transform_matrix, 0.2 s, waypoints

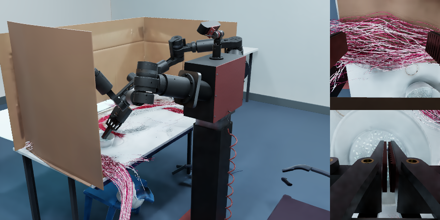R 494 235 53, 35 50 -80, 94 -17 30, 2. L 372 477 193, -1 3 -100, 100 2 -1, 86. Camera -817 1438 848, 56 -76 -34, -81 -59 0
right matrix: -0.013 0.937 0.348 0.494 0.852 -0.172 0.495 0.235 0.524 0.303 -0.796 0.053; gripper: 0.002
left matrix: -0.021 1.000 -0.009 0.372 0.999 0.021 0.028 0.477 0.028 -0.009 -1.000 0.193; gripper: 0.086

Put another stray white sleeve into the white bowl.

right matrix: -0.011 0.938 0.347 0.494 0.852 -0.172 0.494 0.235 0.523 0.301 -0.797 0.053; gripper: 0.022
left matrix: -0.021 1.000 -0.009 0.372 0.999 0.021 0.028 0.477 0.028 -0.008 -1.000 0.193
